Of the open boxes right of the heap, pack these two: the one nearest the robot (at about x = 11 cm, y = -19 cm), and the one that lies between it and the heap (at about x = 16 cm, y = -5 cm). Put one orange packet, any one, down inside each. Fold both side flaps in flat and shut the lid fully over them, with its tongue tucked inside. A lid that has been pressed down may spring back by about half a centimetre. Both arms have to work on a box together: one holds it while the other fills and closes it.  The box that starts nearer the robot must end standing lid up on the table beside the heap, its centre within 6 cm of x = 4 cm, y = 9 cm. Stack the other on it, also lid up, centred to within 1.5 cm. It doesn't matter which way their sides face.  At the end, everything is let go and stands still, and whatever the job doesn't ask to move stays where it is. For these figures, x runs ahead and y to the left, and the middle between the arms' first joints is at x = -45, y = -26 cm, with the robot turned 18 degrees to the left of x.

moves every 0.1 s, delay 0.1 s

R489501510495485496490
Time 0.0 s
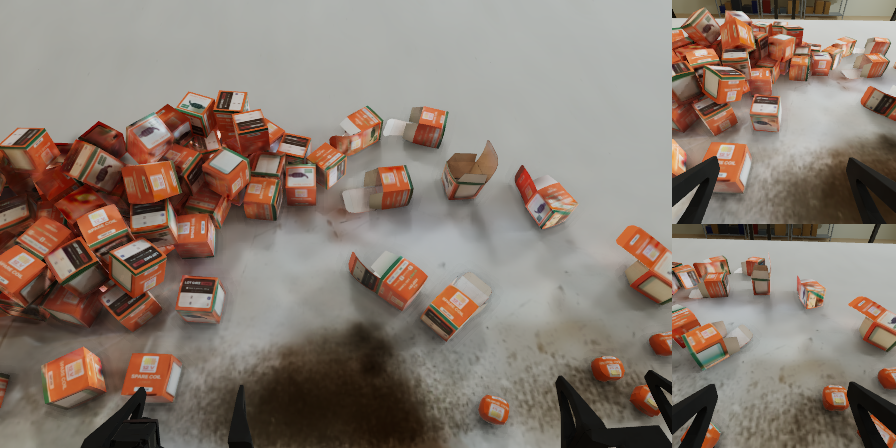C557 R581618277496538592600498506099e599613159 L469617273498536593600499502099e461615153

R477503521490469492490
R484498532491464487494
R486499533490465487500
R480506529488465488500
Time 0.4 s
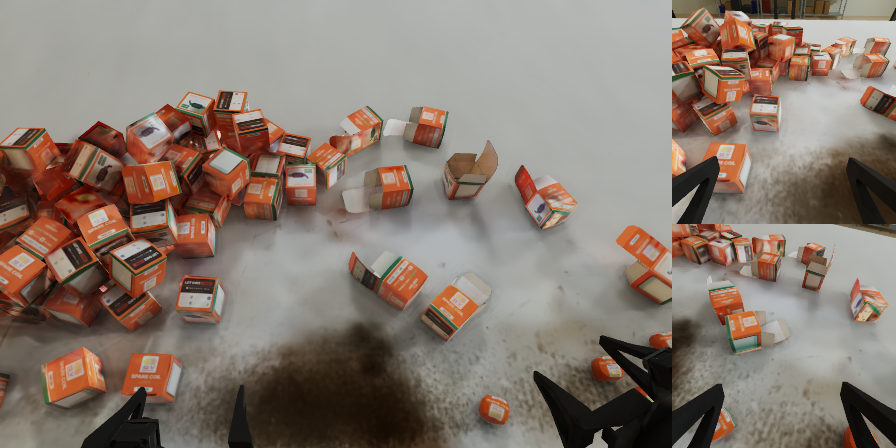C557 R571618284464551578588490547089e613608175 L469617273498536593600499502099e461615153

R480508529488465488500
R484509530487465488500
R485509531487466488500
R487510531487469488500
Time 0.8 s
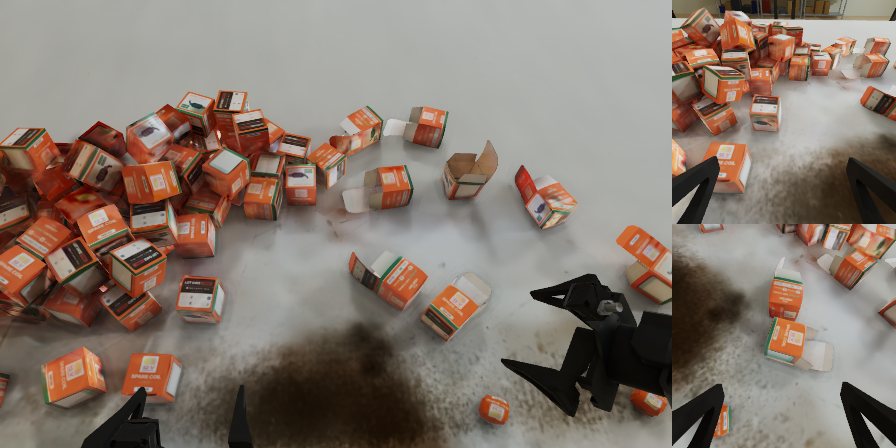C557 R559618292440569541546488588089e621592205 L469617273498536593600499502099e461615153

R487510529486471489500
R487510521488479493500
R490508514490487495500
R499508505494496497500
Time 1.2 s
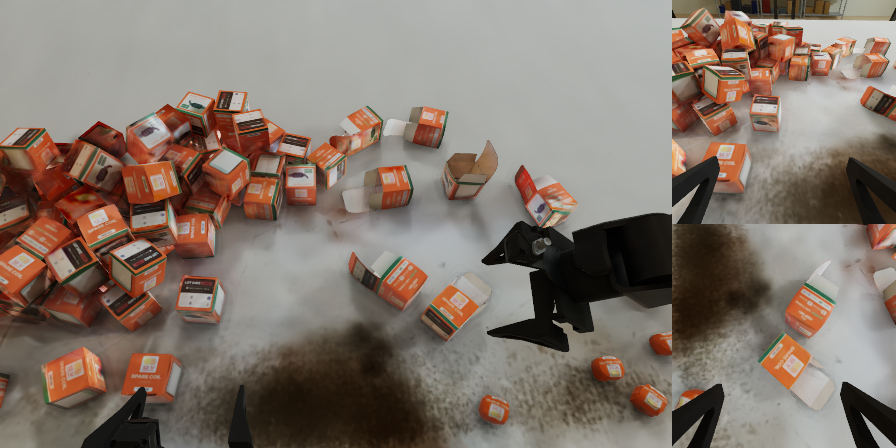C557 R552620301442581508508496600089e614573233 L469617273498536593600499502099e461615153

R502506501497500499500
R501503499e501496502
R502503499
R502501500
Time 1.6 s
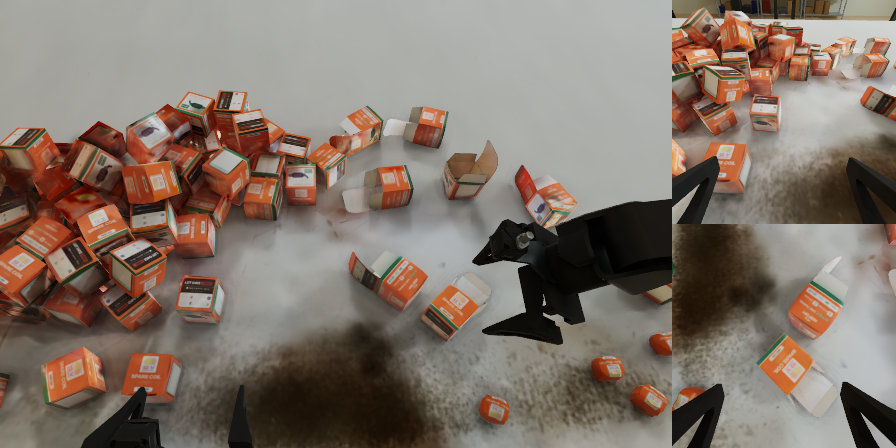C557 R552622301443582503504499600089e610569237 L469617273498536593600499502099e461615153

R503498502
R503498502
R503499501
hold
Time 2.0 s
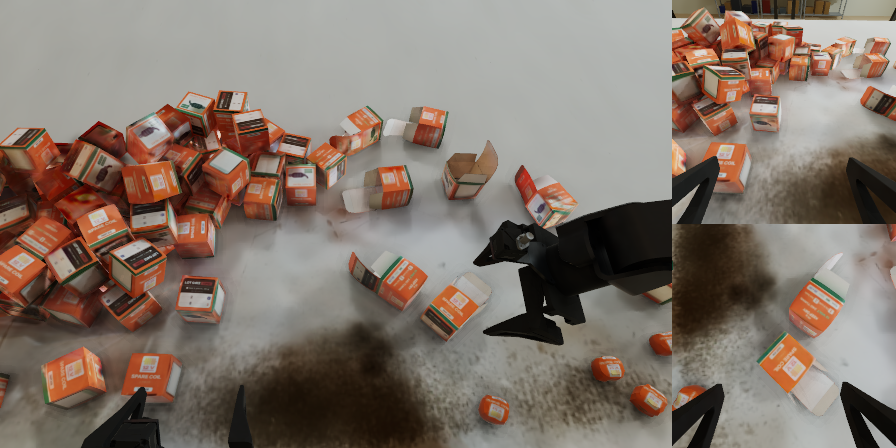C557 R552622302443582504505499600089e610568237 L469617273498536593600499502099e461615153

hold
hold
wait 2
R492510502
R484521505500501500500
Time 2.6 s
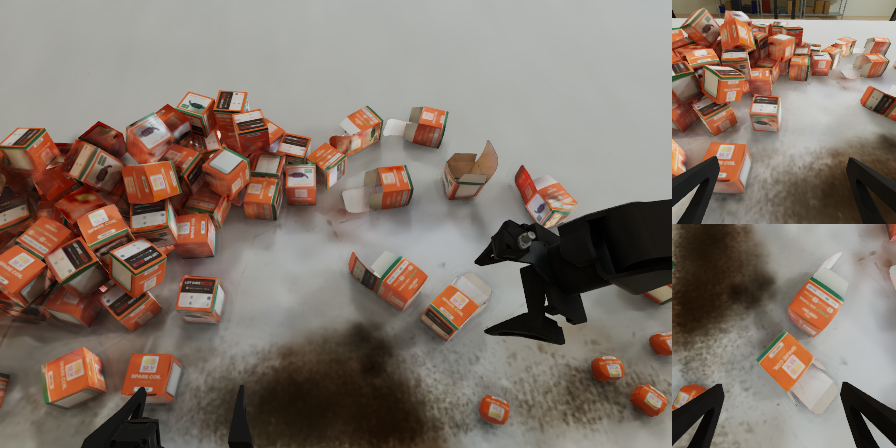C557 R552622302443582504505499600089e610568238 L469617273498536593600499502099e461615153

R481526503
R476523499
R481519500
R486518501
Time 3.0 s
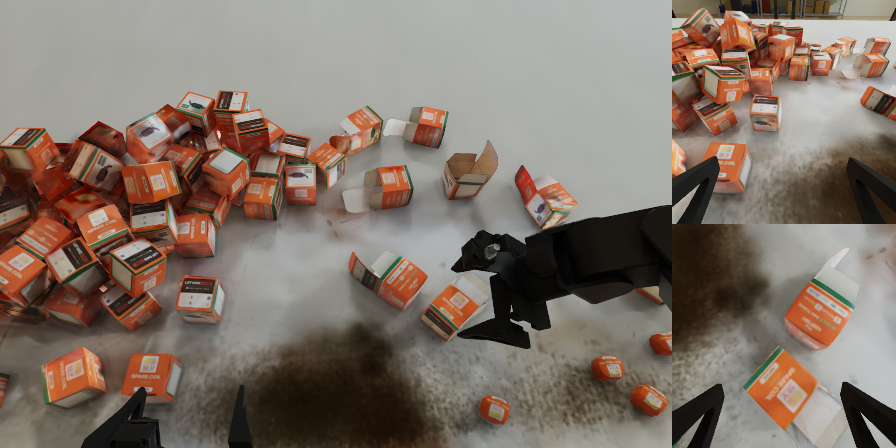C557 R546631303443582505507499600089e604568240 L469617273498536593600499502099e461615153

R489514500
R490509499
R494504500
R495501500e496495504
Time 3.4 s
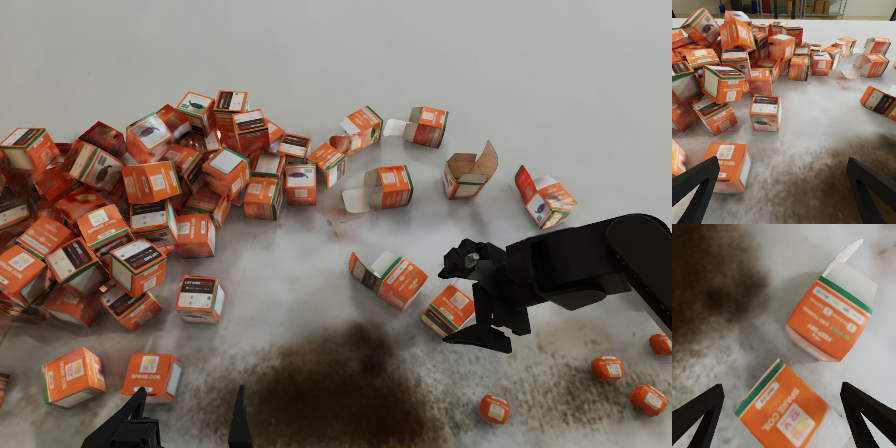C557 R544635303443582504507499600089e601567241 L469617273498536593600499502099e461615153

R496500501
hold
hold
hold
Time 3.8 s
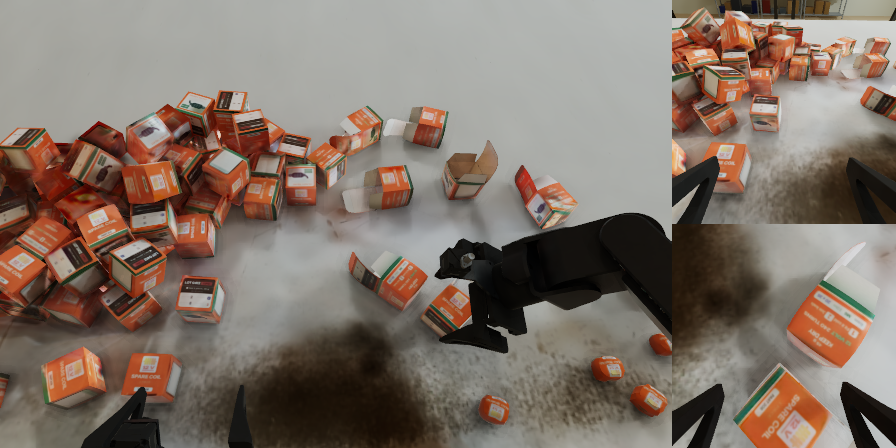C557 R543636303443582504506499600089e600566242 L469617273498536593600499502099e461615153

hold
R498499500
R498499500500500500494 L500500500500500500494
R498499500500500501494 L500500500500500500494
R498499500500500501488 L500500500500500500488
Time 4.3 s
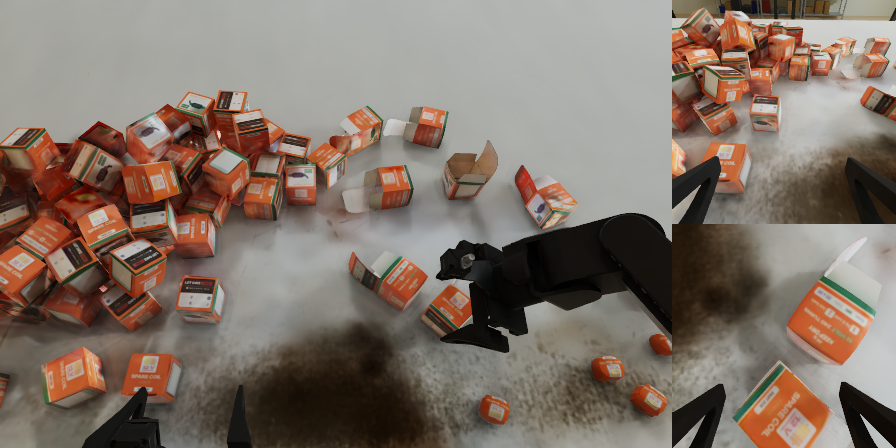C557 R543636303443582504506499600085e600566242 L469617273498536593600499502095e461615153

R499500500500500500488 L500500500500500500488
R499500500500500500488 L500500500500500500488
R498500500500500500488 L500500500500500500488
R499500500500500500488 L500500500500500500488
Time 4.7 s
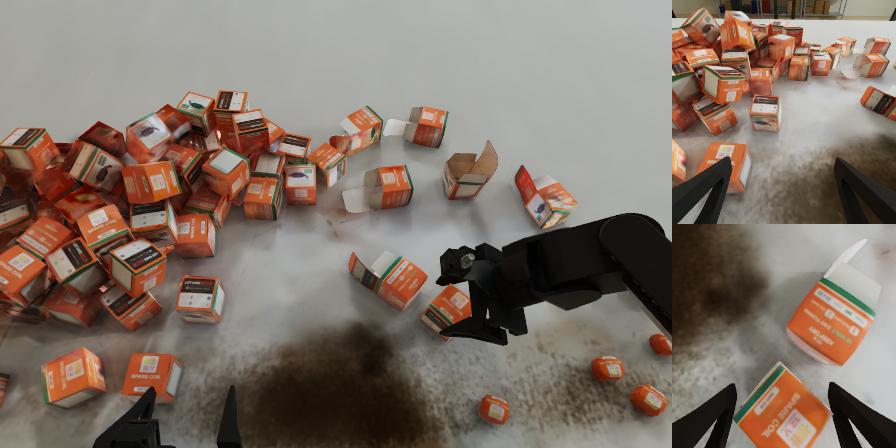C557 R543636303443582504506499600068e600566242 L469617273498536593600499502077e461615153

R499500500500500500488 L500500500500500500488
R500500500500500500494 L500500500500500500493
R500500500500500500494
R500500500500500500494
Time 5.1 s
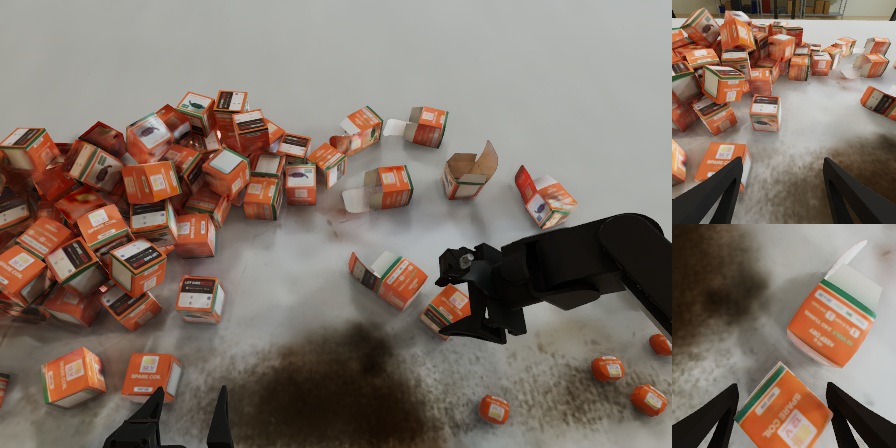C557 R543636303443582504506499600066e600566242 L469617273498536593600499502062e461615153

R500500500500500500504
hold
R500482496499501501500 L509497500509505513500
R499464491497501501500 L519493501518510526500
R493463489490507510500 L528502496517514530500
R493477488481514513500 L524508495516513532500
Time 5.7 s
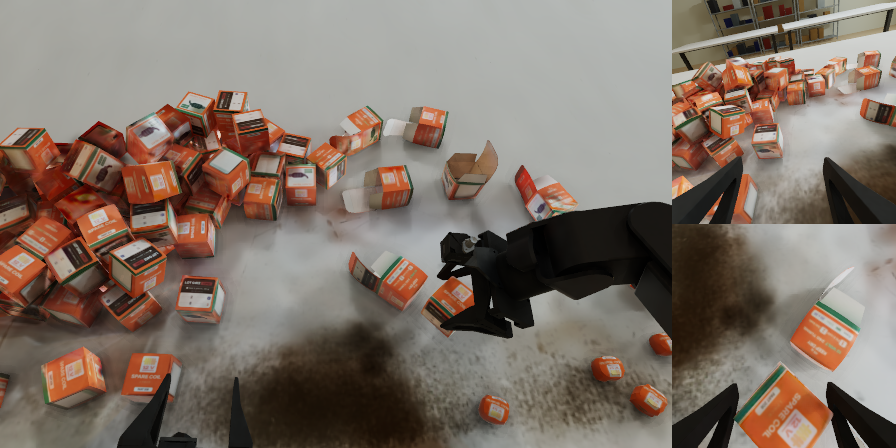C557 R541625302442581501510505599063e602569240 L474611275499517599597524497062e459614152

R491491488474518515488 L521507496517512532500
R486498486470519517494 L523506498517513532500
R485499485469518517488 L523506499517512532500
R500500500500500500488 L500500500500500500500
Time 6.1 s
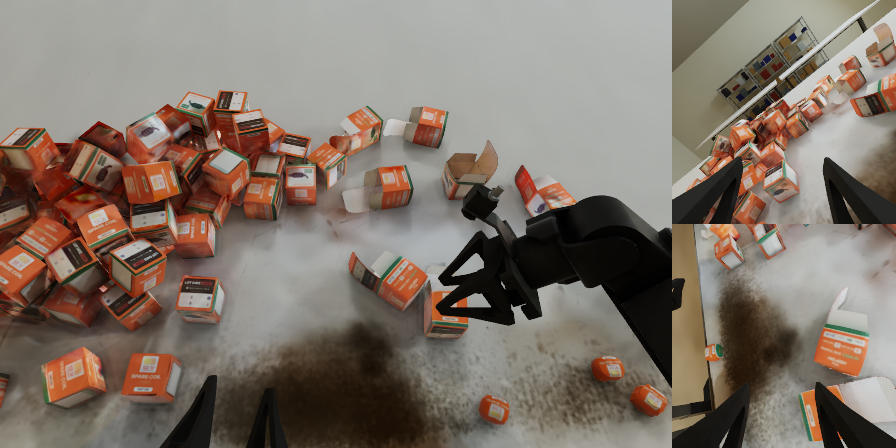C557 R537616299425565491530546584049e601576236 L484610273513492599574567496062e453613153

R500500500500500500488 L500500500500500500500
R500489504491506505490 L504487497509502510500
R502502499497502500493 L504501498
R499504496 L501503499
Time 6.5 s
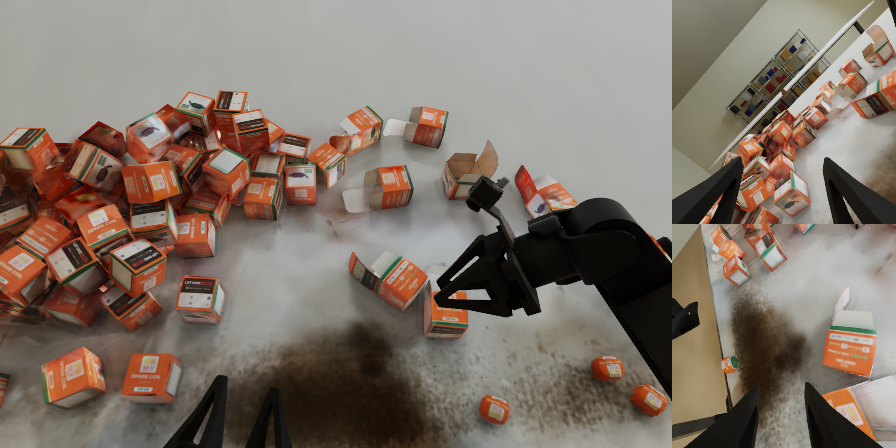C557 R536615300422562490531552580032e601578235 L485609273515488598570572498062e451612154

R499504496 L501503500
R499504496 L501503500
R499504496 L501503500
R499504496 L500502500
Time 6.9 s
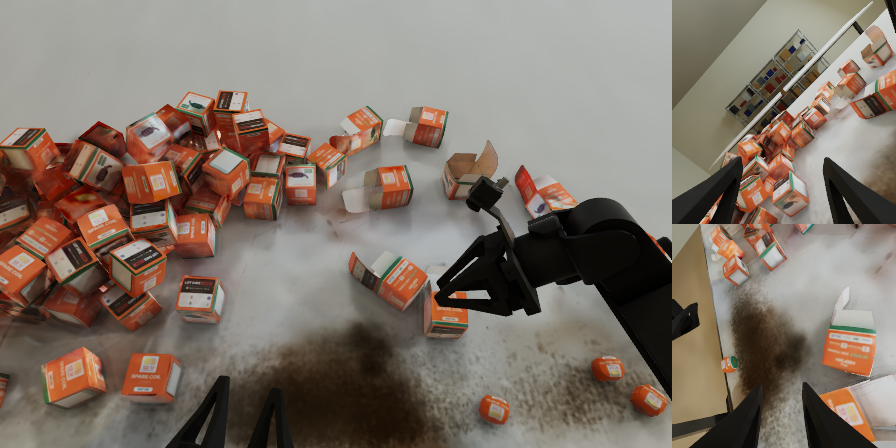C557 R537615300422562490532552579030e601578235 L485609273516488598570572498062e451612154

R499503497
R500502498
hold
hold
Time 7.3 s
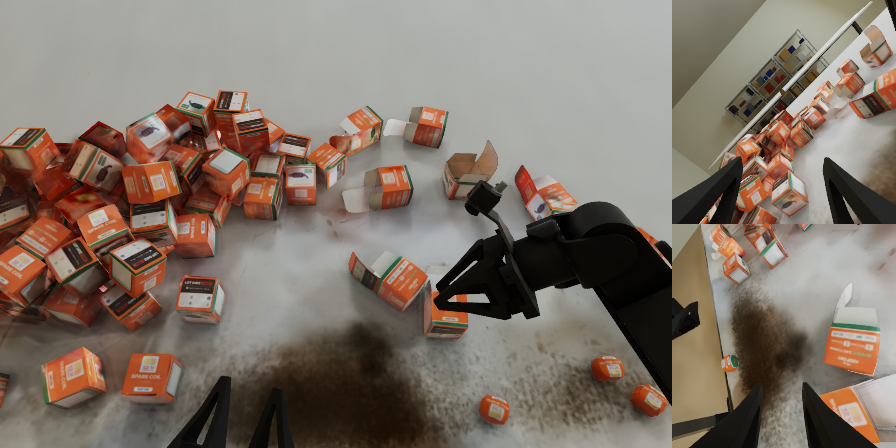C557 R536616299422562490531552579030e601579234 L485609273516488598570572497062e451612154

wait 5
R504502499500516491538
R508505498501532481538
R509498489505534479524
R509489493507537478505e508527467
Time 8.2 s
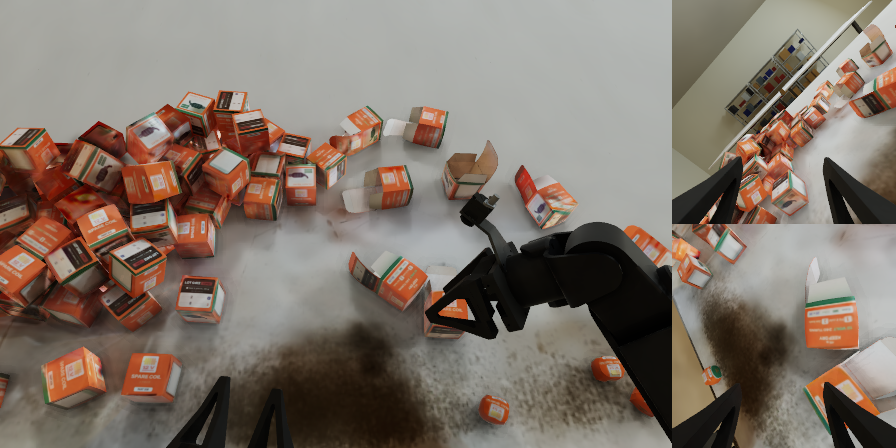C557 R539623299436577507562546564064e604586226 L485610273516489598569572497062e451612154

R502480495509536480500e494518482
R498485491507531479500
R496494490503531481500
R490499490501531482500
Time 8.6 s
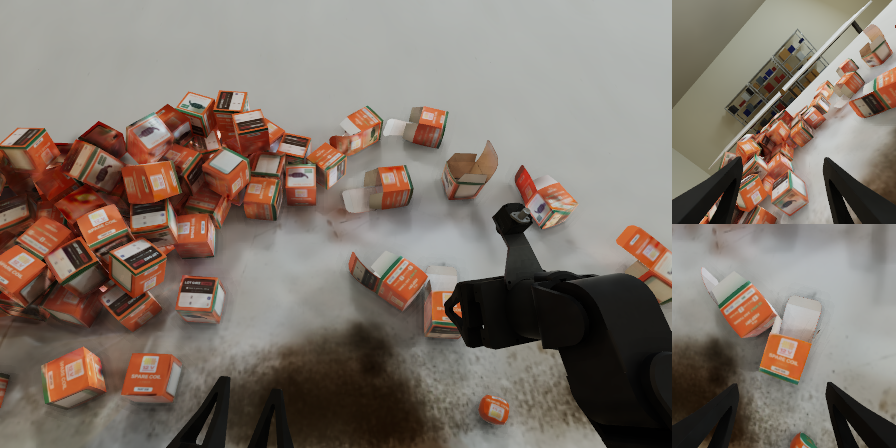C557 R548620298482590540598512517066e602594218 L485610273516489598569572497062e451612154

R490500494500517490500
R491502500e494495508
R506500505e505494506
R509498507
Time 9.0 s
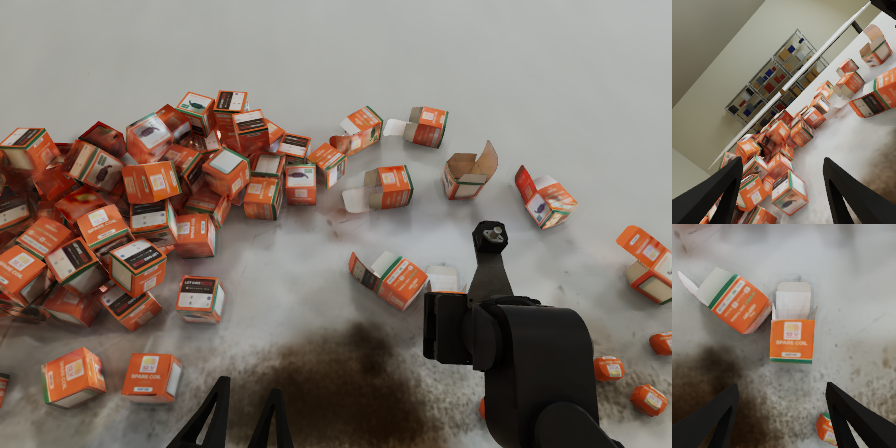C557 R543621294500591542600502497066e593596220 L485610273516489598569572497062e451612154

R507496508
R505496507
R504497505
R503500502
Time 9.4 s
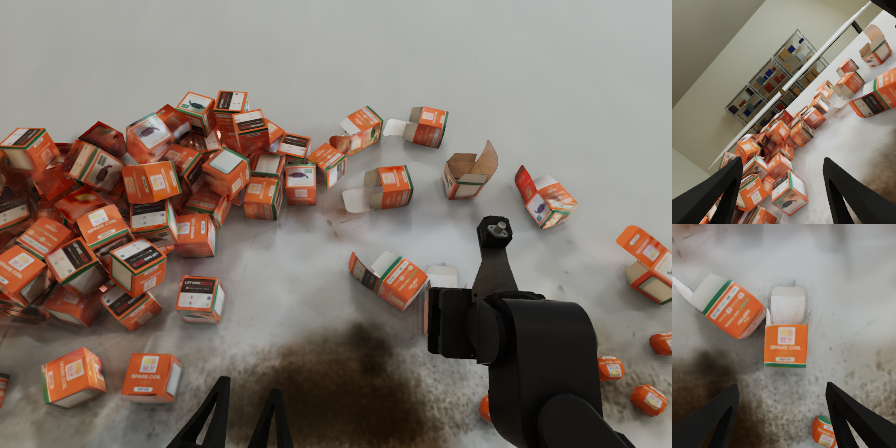C557 R544620295501591542600501497066e593595221 L485610273516489598569572497062e451612154

R502501501
hold
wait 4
R501512506500501500500
R502524511500502500500
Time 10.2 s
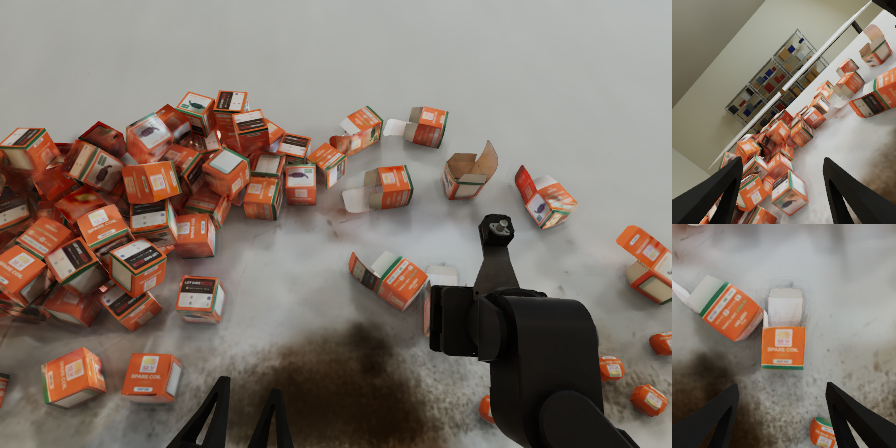C557 R545621296501590543600500496066e593594221 L485610273516489598569572497062e451612154

R502530510498503500500
R498528509
R497526507
R499524506
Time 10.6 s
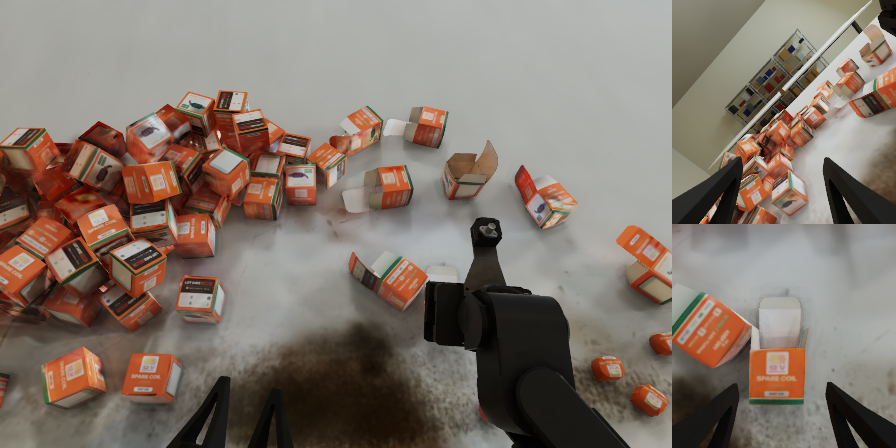C557 R546630301503590544600499494066e591595221 L485610273516489598569572497062e451612154

R499517505
R497511503
R495504502
R495500501
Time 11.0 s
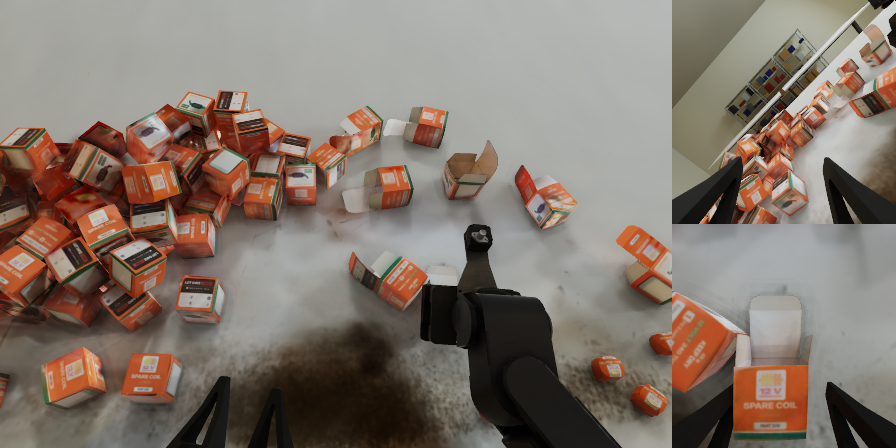C557 R547637303504590542600498494066e590595221 L485610273516489598569572497062e451612154

R494498500
R494498500
R494498500
R496499500
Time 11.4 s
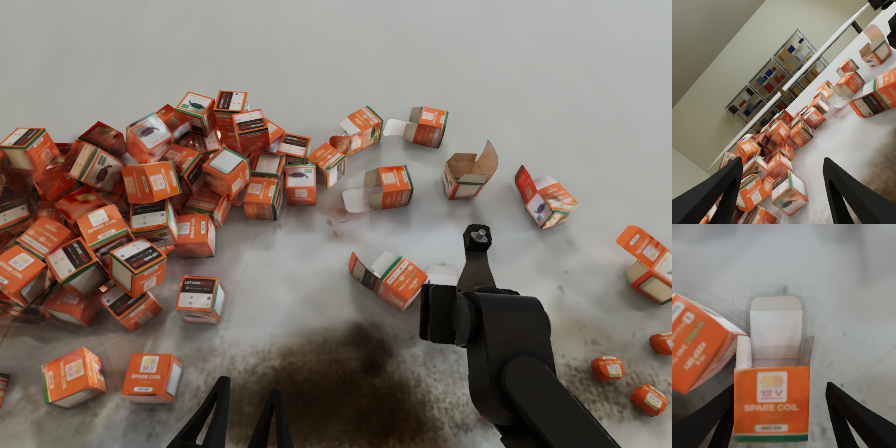C557 R547637303504591542600499493066e589595221 L485610273516489598569572497062e451612154

R498499500
hold
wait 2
R499500500500500500494
R499500500500500500494
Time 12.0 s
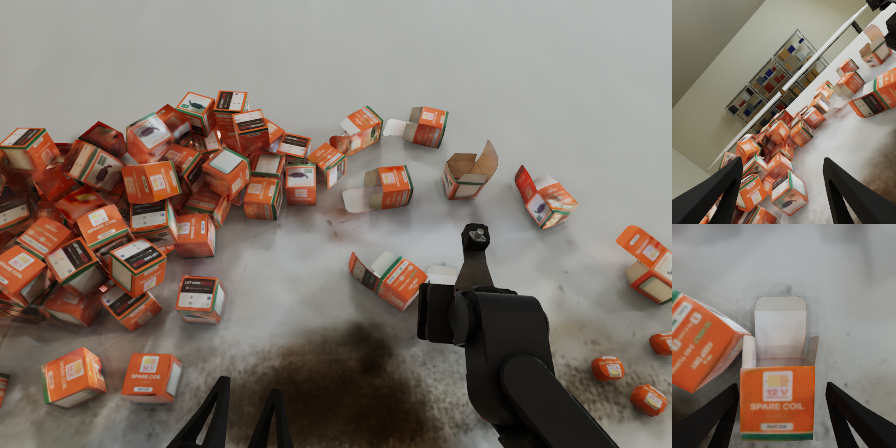C557 R546637303503591542600500494065e589595221 L485610273516489598569572497062e451612154

R499500500500500500488
R500500500500500500488
R501500500500500500488
R501500500500500500488
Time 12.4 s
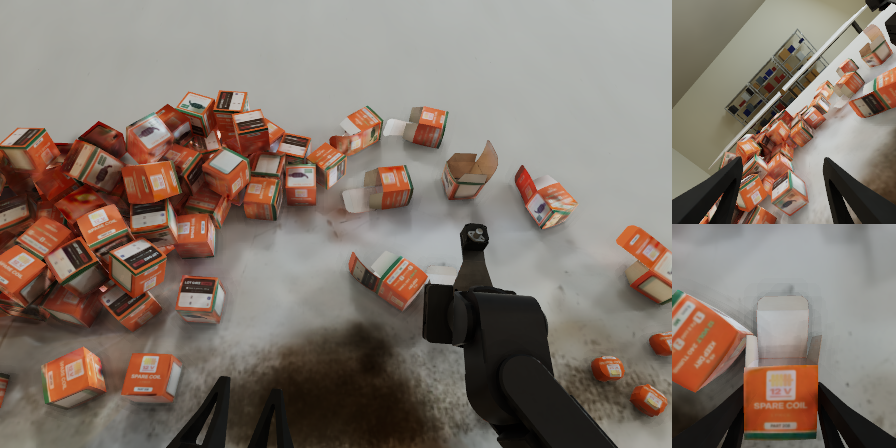C557 R546637303503591542600500494048e588595221 L485610273516489598569572497062e451612154

R501500500500500500488
R501500500500500500488
R501500500500500500494
R501500500500500500494
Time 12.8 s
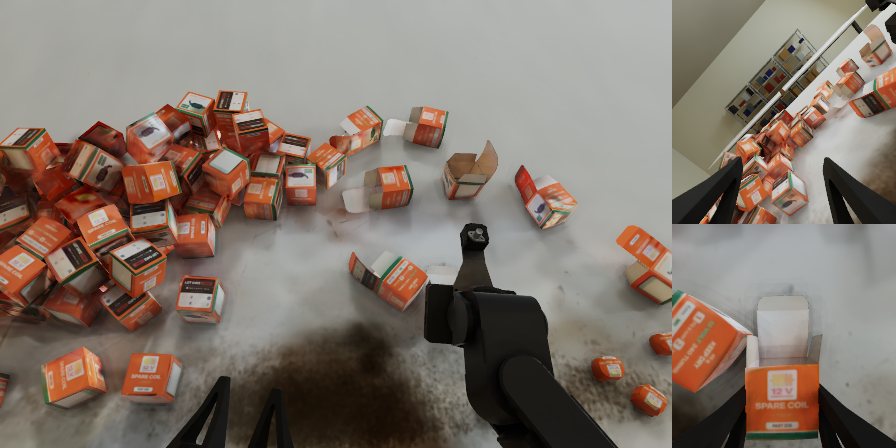C557 R546637303503591542600500494047e589595221 L485610273516489598569572497062e450612154

R501483495500500500494 L505497502491511493500
R500465490500499500504 L510494504481522486500
R495456492507493506500 L505475508484524487500
R491460493511487511500 L505465513486524486500
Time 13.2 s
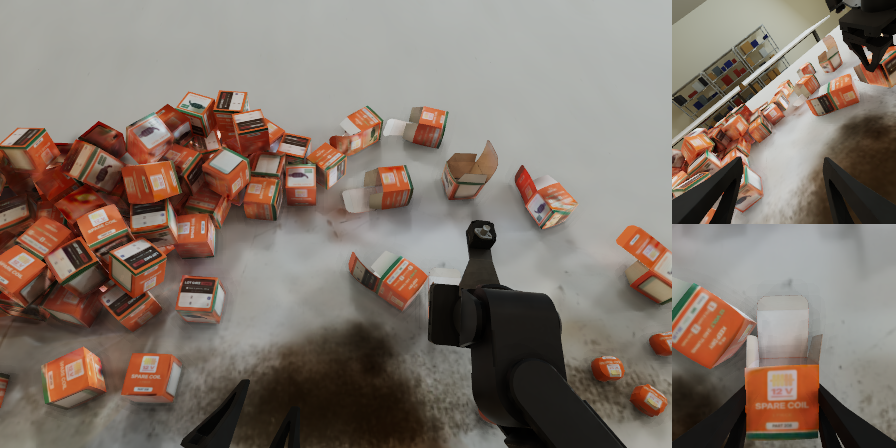C557 R545630300500591541600502495047e591595220 L490615272537507593576555465062e442609157

R486471488514482518500 L505472513485523486500
R484482483515478523500 L503480512483523487500
R488487481514478524500 L501489514481522487500
R491484484514479524500 L500492516480522487500
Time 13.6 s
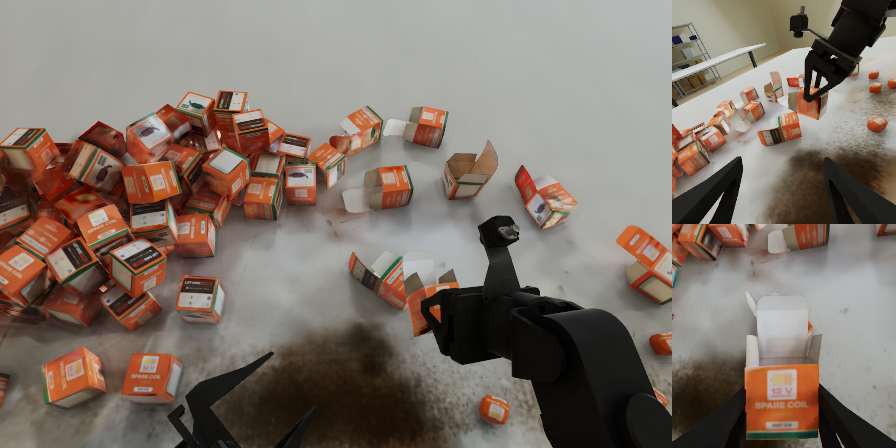C557 R537617297461576551592529527047e601598213 L496604274572514568565522427062e430601172

R490483486515478523500 L503495515478523487500
R490488486514478522500 L504499515478523487500
R492495487512479522500 L504500515477523487500
R494501489510479521500 L505503514476523488500
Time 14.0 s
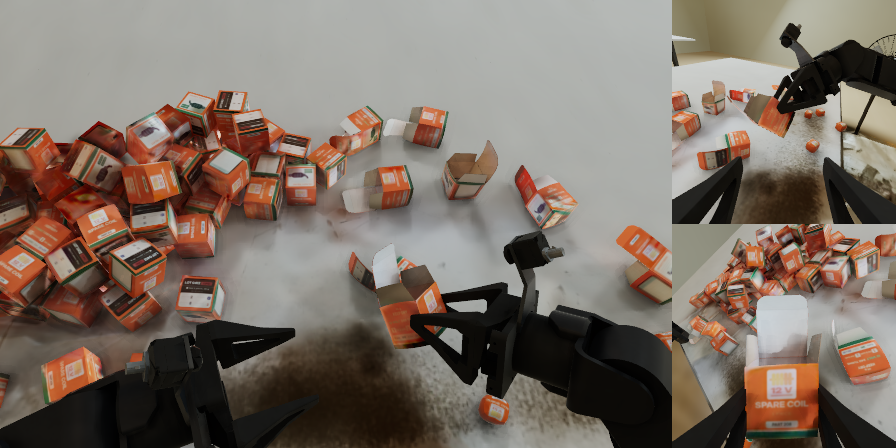C557 R528605290419540543558547566047e610599207 L499598275595507531532484406062e425592193

R494502491510479520500 L503508514483515494500
R492496496511479521500 L503512512490507499500
R489496498510480520500 L506508502494504498500
R484499497508481519500 L509506500498502500500
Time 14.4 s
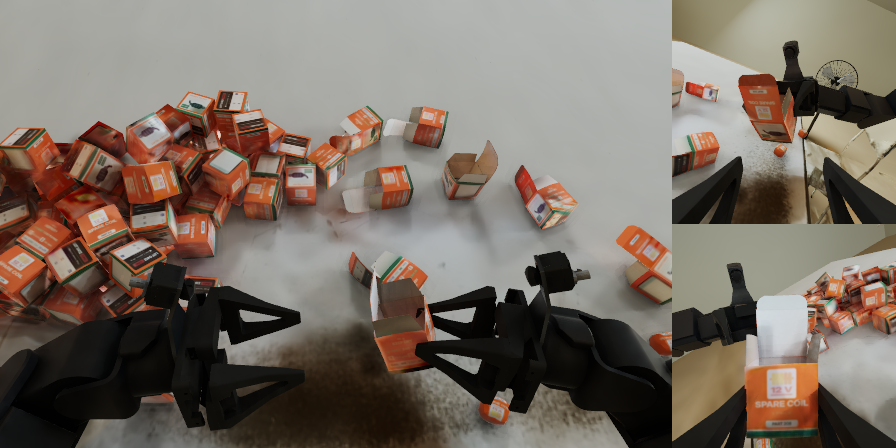C557 R524598283401498511509541591047e608595214 L498600279599502511511462408062e426581210

R486503499504486513500 L510497501
R491507504500493507500 L510495501
R498507502499497503500 L511496501
R501506504 L511496501
